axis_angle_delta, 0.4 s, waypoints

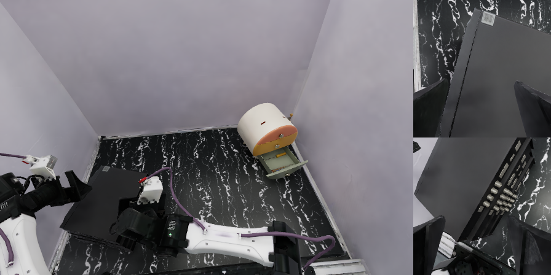R 199 200 250, 73 51 -45, 27 -83 -49, 81. L 293 417 257, 80 -18 -57, -6 -97 22, 89. Camera -48 -33 873, 65 -2 -76, -7 -100 -3

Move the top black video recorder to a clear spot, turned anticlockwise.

right position: -0.4 2.5 -0.8; rotation: -0.96 0.15 -0.25 3.2; gripper: 8.2
left position: -1.4 1.3 -1.2; rotation: -0.33 0.59 -0.74 7.1; gripper: 8.4
